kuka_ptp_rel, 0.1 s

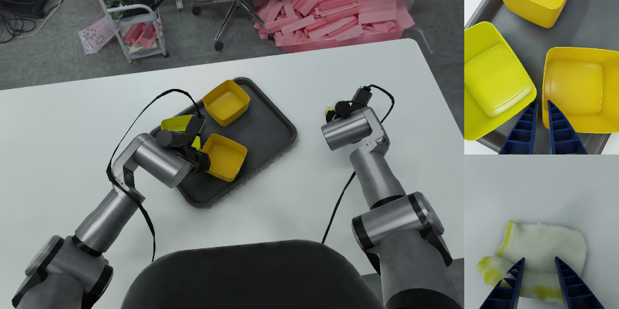R joints -44 -31 18 -43 -12 48 -40, 557 -428 21, 49 -35 -80, -58 -81 0, 43. L joints -39 21 -33 -83 30 72 75, 466 44 55, 36 -26 -90, -44 -89 8, 14. Camera 120 -21 904, 38 -4 -93, -9 -100 0

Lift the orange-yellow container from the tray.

R: GRIP(30.9)
L: PTP_REL {A1 0.03, A2 0.00, A3 0.00, A4 -0.07, A5 0.00, A6 0.01, A7 0.00}
L: GRIP(2.1)
